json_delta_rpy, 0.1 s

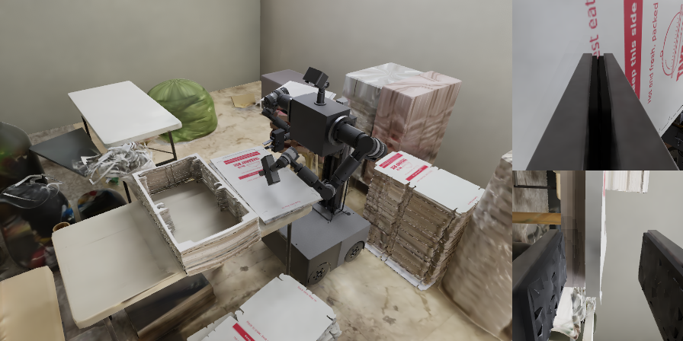R 81 -400 23, 100 5 -4, 3 3 100, 33. L 324 -71 69, -12 -70 -70, -13 -69 71, 0. Camera 1260 1238 1198, -46 -68 -56, -83 56 0

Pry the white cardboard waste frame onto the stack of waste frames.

{"right": {"position": {"x": 6.0, "y": 0.7, "z": -0.2}, "rotation": {"roll": 0.0, "pitch": -0.2, "yaw": -0.1}, "grip": 0.29}}
